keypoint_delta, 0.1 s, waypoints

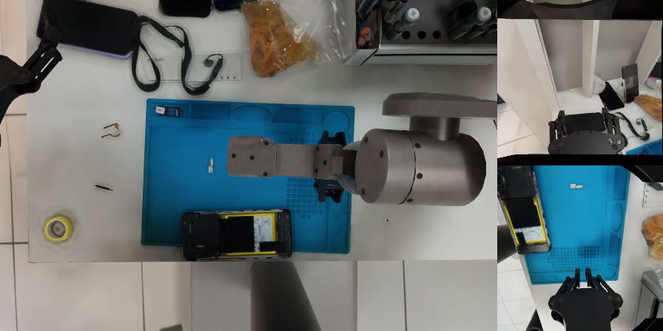R 91 563 -4, -14 99 0, 4 0 100, 12. L -267 458 154, 25 29 92, 97 -4 -25, 72. Camera 618, -1 100 -1, 100 1 0

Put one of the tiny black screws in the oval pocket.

R539500489502500506502500498
